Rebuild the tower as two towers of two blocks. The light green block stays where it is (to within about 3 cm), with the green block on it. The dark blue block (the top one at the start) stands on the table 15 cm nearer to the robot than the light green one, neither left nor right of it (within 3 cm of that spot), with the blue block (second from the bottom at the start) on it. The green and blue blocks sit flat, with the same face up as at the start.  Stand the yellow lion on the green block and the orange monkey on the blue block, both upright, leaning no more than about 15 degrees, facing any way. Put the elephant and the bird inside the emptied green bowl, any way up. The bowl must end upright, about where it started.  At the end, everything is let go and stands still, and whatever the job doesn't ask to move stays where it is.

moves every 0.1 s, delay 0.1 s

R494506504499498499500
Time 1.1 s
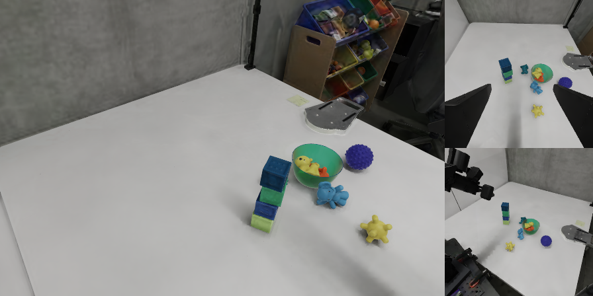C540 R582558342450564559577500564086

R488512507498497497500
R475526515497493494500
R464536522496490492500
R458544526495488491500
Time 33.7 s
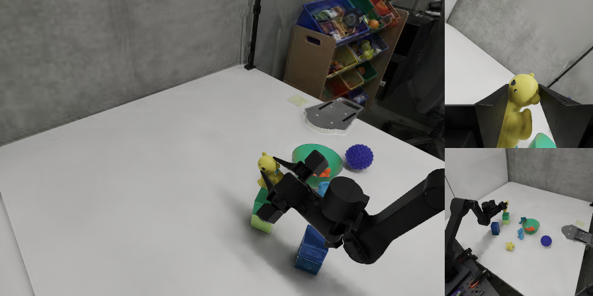C540 R526618373445494583565434538037

R498513498
R499505500
hold
hold
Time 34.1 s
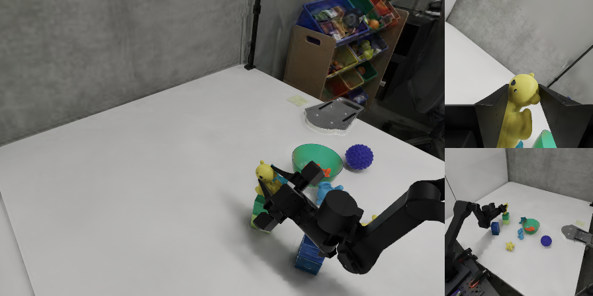C540 R526621373445493583566434537037

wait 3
R502504498502500496500
R504508497504501491500
R503511496504501492500
R502512498503500495500
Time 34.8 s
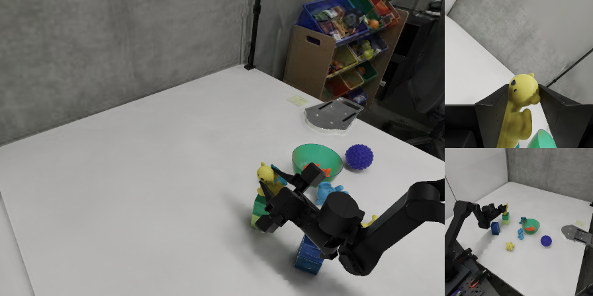C540 R527623372445494583560427533037

R501509499
R500505500
R499502500500500500532
R500501500500500500532
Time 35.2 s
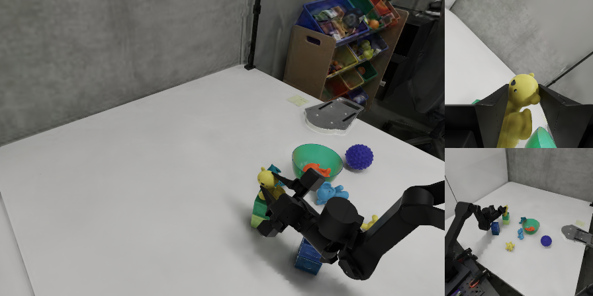C540 R527626372445493583559426533048

R500499500500500500520
R500501499
hold
hold
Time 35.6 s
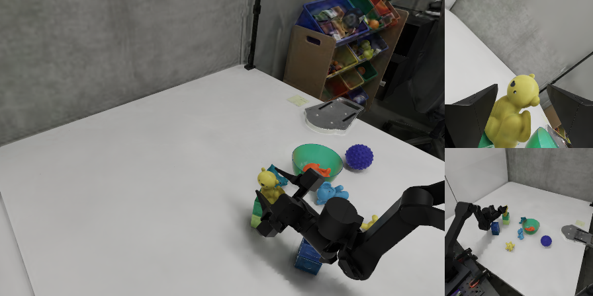C540 R527625372445493583559426533068

hold
R503499496
R505496492499500499500
R512492485497500497500
R518487480496500496500
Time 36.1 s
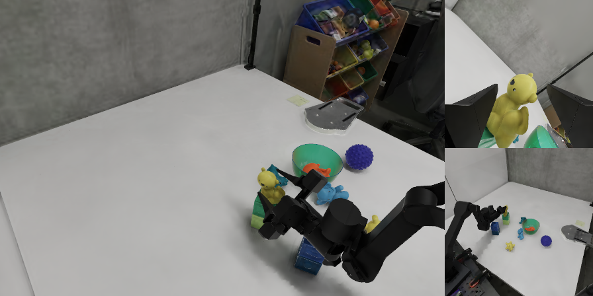C540 R529624369445496583557425534068

R524484490491501494495
R528482503486502493495
R533484520480505493494
R535490529475507493494
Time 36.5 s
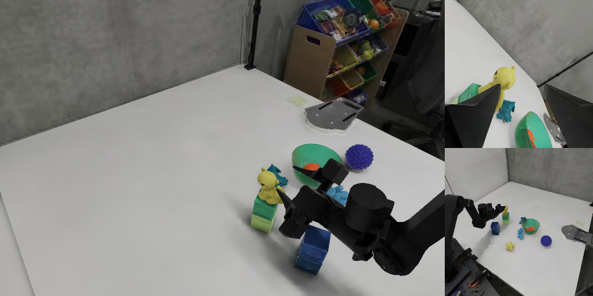C540 R540617369448516584552428546062

R537501533472509494494
R538510533471510495494
R539518533470512496494
R539521533469514497494
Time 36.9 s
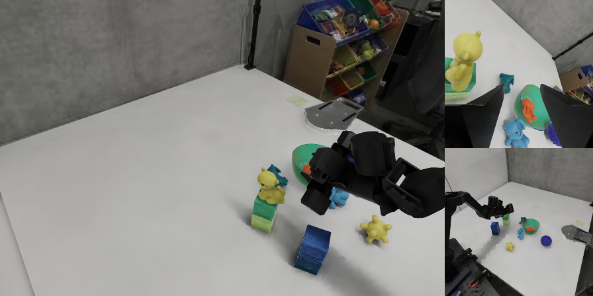C540 R556620382463553577556447564043

R540522532469516499495
R540524532468518499494
R539523531468520500500
R540523531468522501500
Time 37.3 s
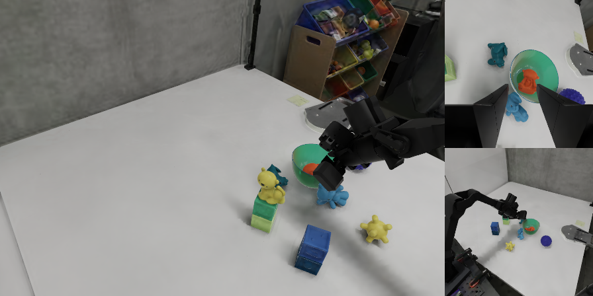C540 R572629395481583553572475564039

R532525528474519501500
R524527524480515501500
R510523515489507500500
R502517508496502500500
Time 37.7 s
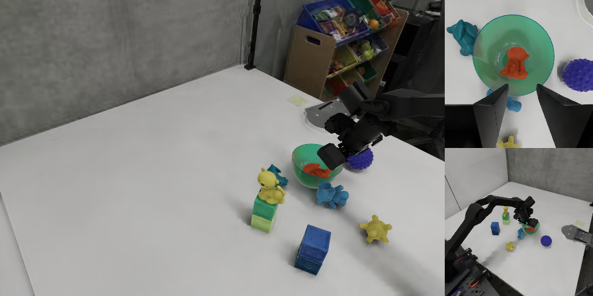C540 R582640405489595530585493552039

R498509502
R499503501
hold
hold
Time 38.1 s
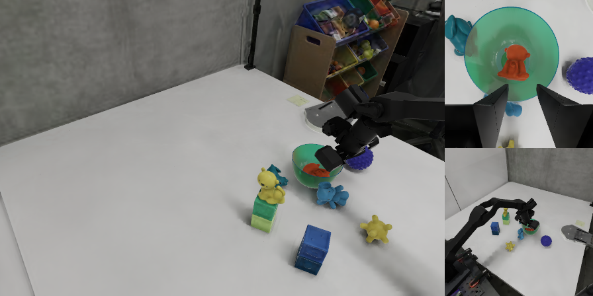C540 R582641405489595530585493552039

hold
hold
R500504501500497500500
R499508502500493501500
R499516505501489501500
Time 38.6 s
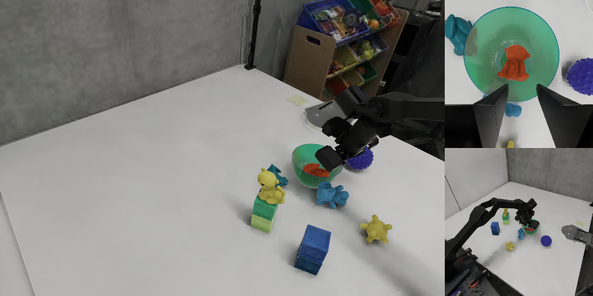C540 R581643406487595530583494555039

R497521508501487501500
R496521507500492501500
R496517506500497501500
R497512504
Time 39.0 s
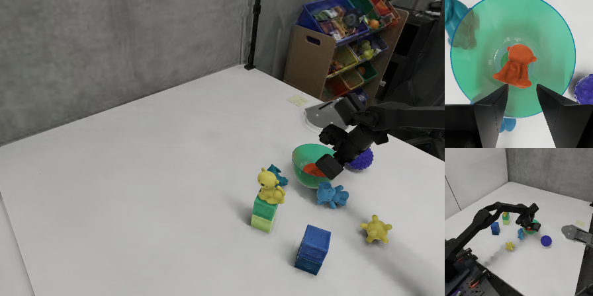C540 R581651408483594528576495565039

R499508503
R497503501500498501500
R496502500499496503500
R494500498499493505500
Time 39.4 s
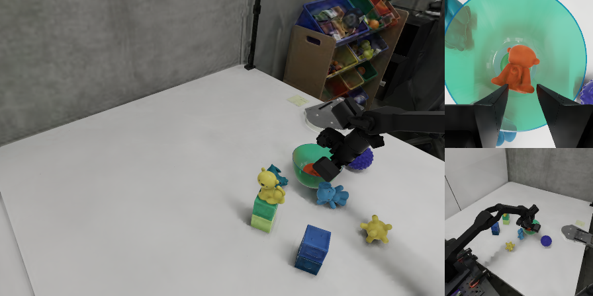C540 R579653409480594528574496567039

R493499498499492507500
R494498498498491508500
R494498498498491509500
R497499499499495505495
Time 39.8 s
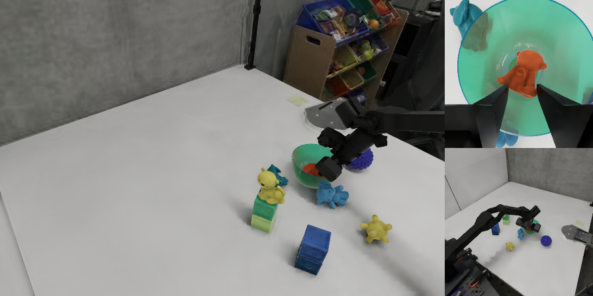C540 R577652408467592522566506575039

R500501500500499501495
R499500500500500500492
R500500500500500500492
R499499500500500500492
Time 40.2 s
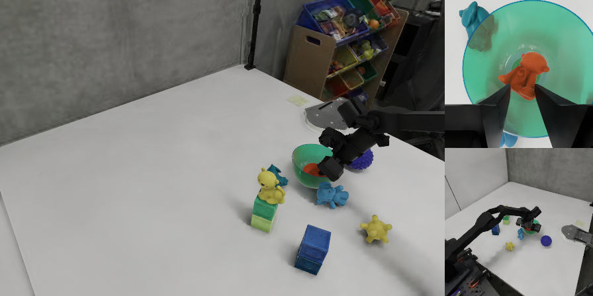C540 R577652408465591522565507576018

R500500499500500500492
R500500501500500500492
R500500500500500500493
R499500500500500500494
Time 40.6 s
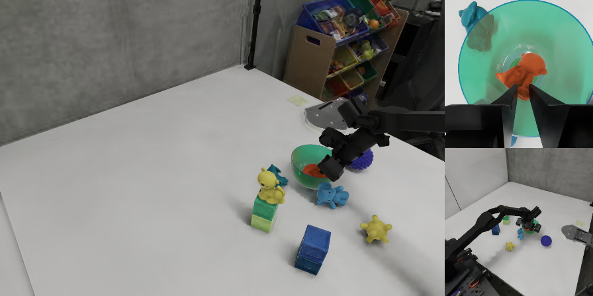C540 R577652408465591522565507576014

R501501500500500500495
R500500500500500500495
R500500499500500500495
R499494499500500500495
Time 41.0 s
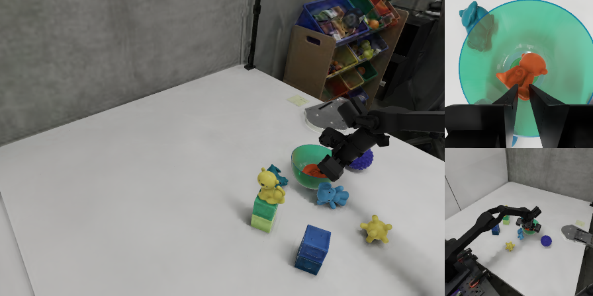C540 R577652408465591522565507576012

R499490499500500500506
R498475500500502501500
R497463499500504501500
R498451499500513502500
